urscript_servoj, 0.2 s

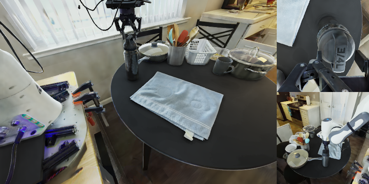R joints 0 7 21 -134 -3 141 -24, 481 194 272, 1 1 -100, -75 66 0, 62. Camera 214 -398 478, 33 64 -69, 87 -49 -4
servoj([0.0058, 0.1172, 0.3750, -2.3345, -0.0505, 2.4595, -0.4243])
rq_move(76)

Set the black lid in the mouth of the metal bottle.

servoj([0.0002, -0.0017, 0.3812, -2.2996, 0.0164, 2.3267, -0.4703])
rq_move(0)
